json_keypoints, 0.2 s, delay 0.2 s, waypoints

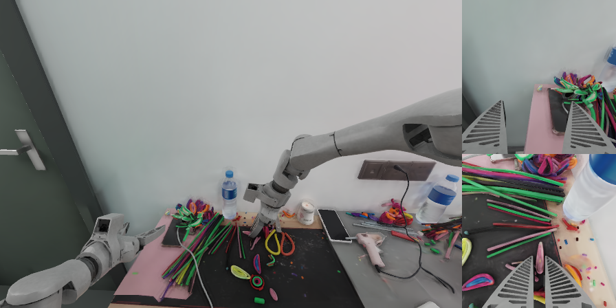R 545 -61 19, 8 29 -95, 97 -26 0, 18. L 499 320 97, 88 -8 -47, -9 -100 0, 118. Base. Camera 41 27 615, 89 0 -46, 0 -100 0
{"right": {"points": [535.7, -95.9, 133.4, 526.3, -55.9, 19.0, 563.2, -65.8, 18.9]}, "left": {"points": [393.8, 329.1, 153.0, 493.0, 250.8, 96.4, 505.4, 388.7, 96.8]}, "base": [0.0, 0.0, 0.000]}

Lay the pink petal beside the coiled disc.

{"right": {"points": [539.5, -93.0, 131.1, 530.0, -52.2, 17.0, 567.5, -61.6, 17.0]}, "left": {"points": [394.0, 328.7, 153.3, 493.5, 250.6, 96.4, 505.3, 388.9, 96.5]}}
